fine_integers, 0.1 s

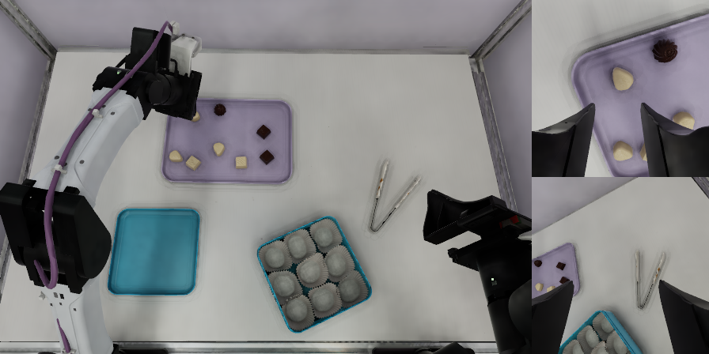R 254 -266 294, 93 -14 -33, -26 -90 -35, 86. L 542 195 74, 51 -17 -85, -32 -95 -1, 45. Camera 145 11 760, 32 0 -95, 0 -100 0
25424,-26616,29450,-23771,6445,-17358,8600,54216,19537,7438,29000,-4789,8419,4456

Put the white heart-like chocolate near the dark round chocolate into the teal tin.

25426,-26617,29457,-23768,6446,-17361,8600,55549,18810,6976,28679,-5440,8750,4456
